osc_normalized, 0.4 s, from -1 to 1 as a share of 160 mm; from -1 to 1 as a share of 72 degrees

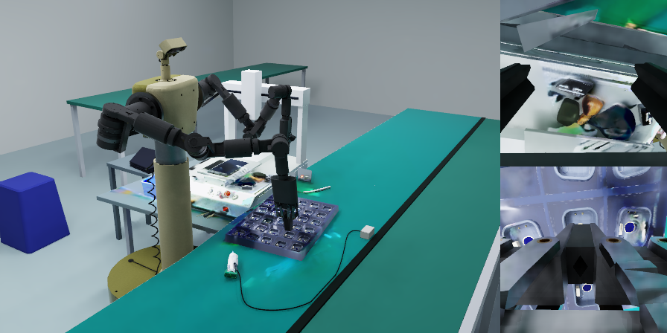R 600 -189 58, 12 5 -99, 97 -22 10, 0. L 406 427 118, -1 0 -100, 1 -100 0, 78. Camera 984 -1679 859, -32 88 -34, 94 34 0

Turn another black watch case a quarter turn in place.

[-0.035, 0.045, -0.007, 0.020, 0.010, 0.005, 1.00, 0.000, 0.000, 0.000, 0.000, 0.000, 0.000, -1.00]
